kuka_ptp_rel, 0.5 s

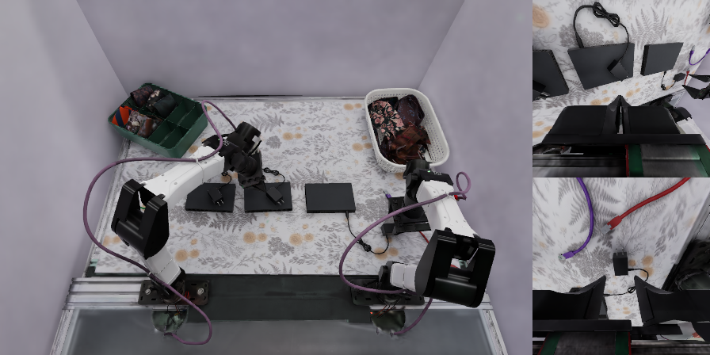R joints -13 73 46 -60 12 77, 189 -352 64, 1 -22 -97, -100 0 -1, 56. L joints -34 97 77 -45 12 -40, 280 46 127, 23 -40 -89, 0 -91 41, 0. Camera -188 19 950, 52 2 -85, 0 -100 -2

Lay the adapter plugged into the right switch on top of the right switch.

R: PTP_REL {A1 -0.74, A2 1.07, A3 -4.87, A4 6.70, A5 0.30, A6 -3.33}
R: GRIP(56.0)
L: PTP_REL {A1 0.00, A2 -0.11, A3 -0.17, A4 0.11, A5 -0.09, A6 -0.04}
